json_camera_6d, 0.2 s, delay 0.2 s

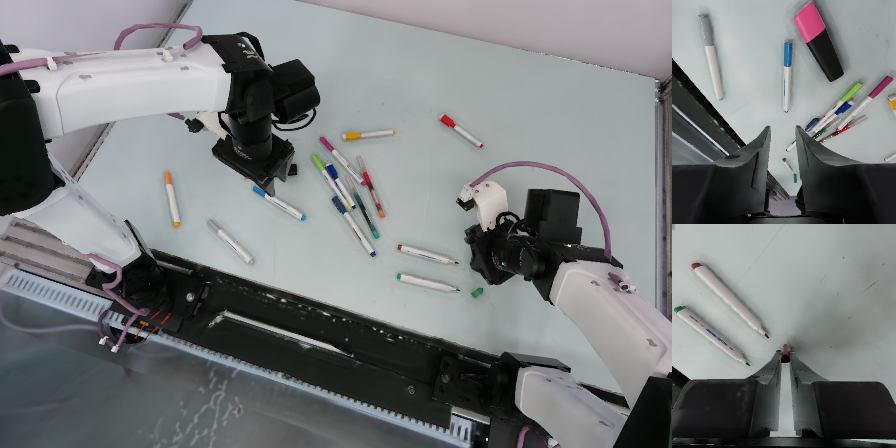R 250 64 717, -27 -9 96, 86 -48 19, 11. L -109 -72 695, -14 32 94, 54 -77 34, 30. Camera 712, 0 -40 -92
{"right": {"position": [0.250, 0.064, 0.717], "rotation": [-0.440, -0.875, -0.201, 0.858, -0.476, 0.194], "gripper": 0.011}, "left": {"position": [-0.109, -0.072, 0.695], "rotation": [-0.832, -0.551, 0.059, 0.536, -0.773, 0.340], "gripper": 0.030}}

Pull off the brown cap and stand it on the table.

{"right": {"position": [0.250, 0.062, 0.711], "rotation": [-0.439, -0.877, -0.195, 0.858, -0.474, 0.200], "gripper": 0.035}, "left": {"position": [-0.108, -0.065, 0.712], "rotation": [-0.832, -0.552, 0.059, 0.537, -0.773, 0.339], "gripper": 0.040}}
